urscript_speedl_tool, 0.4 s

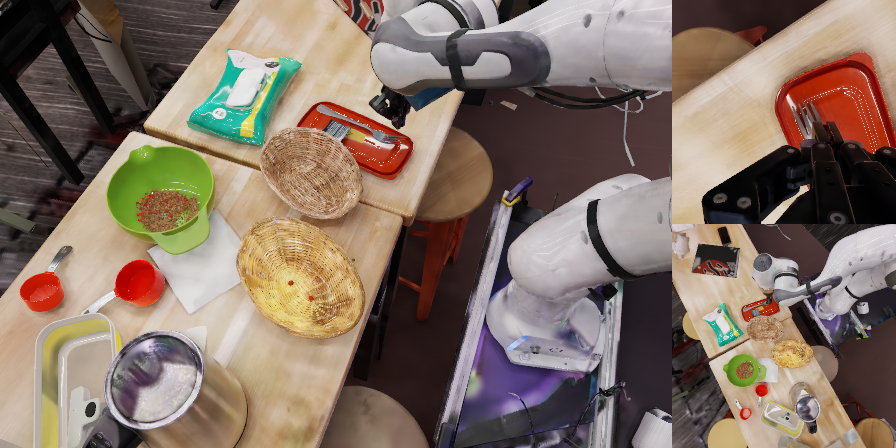R 112 753 681, 2 100 1, -82 3 -58, 5. Camera 848, 0 86 52, 100 1 0

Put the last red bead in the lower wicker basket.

speedl(in_tool([0.059, 0.128, -0.002, 0.00, 0.00, 0.00]), a=5)
rq_move(255)
